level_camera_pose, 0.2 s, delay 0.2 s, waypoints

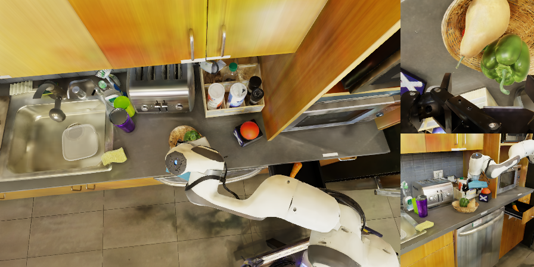R -22 951 230, 17 91 37, -92 1 39, 87. Camera 1095, -1 96 29, 100 1 0
R495738307517591537408501539087

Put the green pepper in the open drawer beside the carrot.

R489738311518591536408503538087
